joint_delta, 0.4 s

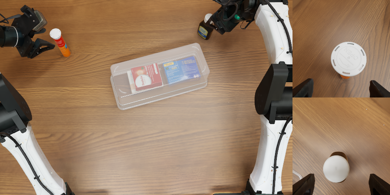R joints -2 139 128 -55 -24 -41, 572 -201 118, 40 40 -82, 71 -71 0, 63. L joints 24 140 128 -69 44 79, 511 339 126, 36 -60 -71, -86 -50 -2, 63. Camera 28 37 923, 33 -1 -94, -3 -100 0

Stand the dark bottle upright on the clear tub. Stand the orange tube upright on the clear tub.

R514526514511506513501 L478506454552498469501
